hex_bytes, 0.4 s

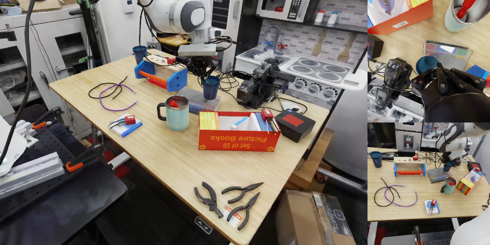R 78 408 781, 11 99 -3, -95 12 29, 2. Camera 533, -1 63 78, 100 1 0

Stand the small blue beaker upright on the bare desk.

7FD803809800800800FE9
